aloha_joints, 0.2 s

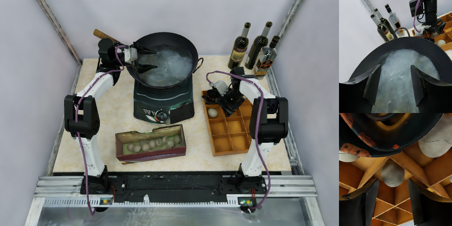R joints 2 108 77 -50 -8 -45, 360 -297 39, 15 15 -98, 73 -68 0, 53. L joints -8 117 93 30 79 22, 483 69 285, 5 -100 2, -89 -6 -46, 57. Camera -154 -25 959, 48 3 -88, 0 -100 -4
[-0.139, 2.037, 1.616, 0.525, 1.371, 0.386, 0.66, 0.031, 1.892, 1.346, -0.867, -0.136, -0.789, 0.61]

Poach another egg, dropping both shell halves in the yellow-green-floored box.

[-0.139, 2.037, 1.616, 0.525, 1.371, 0.386, 0.66, 0.030, 1.907, 1.330, -0.850, -0.132, -0.771, 0.60]
